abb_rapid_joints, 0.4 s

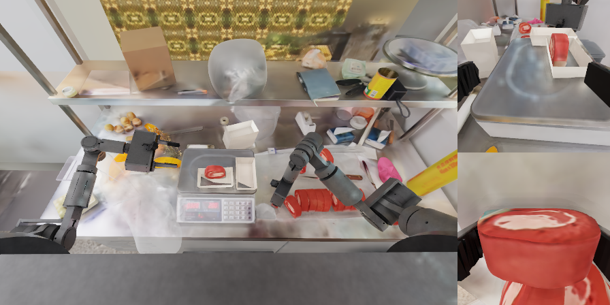R joints 128 -72 -125 -87 30 114 -7, 411 -224 35, 0 0 -100, 84 -55 0, 75. L joints 67 68 79 73 -80 -91 -100, 522 215 194, 4 -95 -31, -100 -4 0, 96. Torso joints 147. Base. Camera 62 1 851, 58 0 -81, 0 -100 0
T_ROB_R: MoveAbsJ [127.6,-72.3,-125.4,-87.2,30.4,114.2,-7.2], vmax, fine, tool0;
T_ROB_R: g_MoveTo 74.5;
T_ROB_L: MoveAbsJ [67.0,67.6,79.4,72.7,-80.4,-91.1,-100.4], vmax, fine, tool0;
T_ROB_L: g_MoveTo 95.6;
Set_torso [147.2];
Set_base [0.0,0.0,0.0];

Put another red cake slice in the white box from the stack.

T_ROB_R: MoveAbsJ [127.4,-72.2,-125.5,-86.9,30.2,113.8,-7.3], vmax, fine, tool0;
T_ROB_R: g_MoveTo 65.9;
